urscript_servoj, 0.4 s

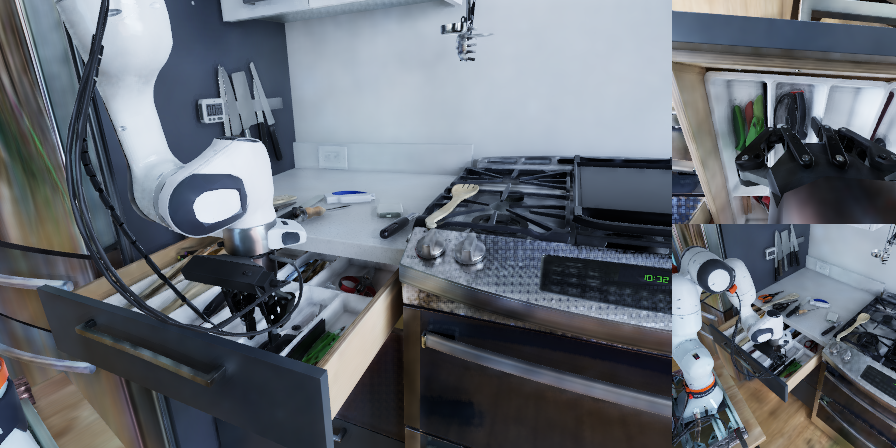R joints 11 11 -5 -156 9 168 -21, 389 32 -100, -2 1 -100, -30 95 1, 43. Camera 39 -502 318, 68 65 -33, 68 -73 -6
servoj([0.1971, 0.1983, -0.0857, -2.7212, 0.1624, 2.9288, -0.3673])
rq_move(131)

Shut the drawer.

servoj([0.2317, -0.2621, -0.0896, -2.8649, -0.0729, 2.5912, -0.0901])
rq_move(129)
